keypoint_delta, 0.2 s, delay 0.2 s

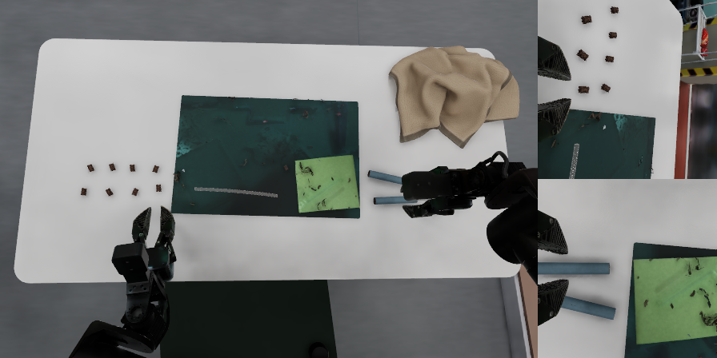R 358 793 97, -18 98 -1, -5 0 100, 31. L -209 802 66, -12 57 81, 99 0 14, 22. Camera 850, 5 98 17, 100 -5 0

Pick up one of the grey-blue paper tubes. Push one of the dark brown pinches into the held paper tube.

R492506501500501505500500496 L499506508506499501497500500
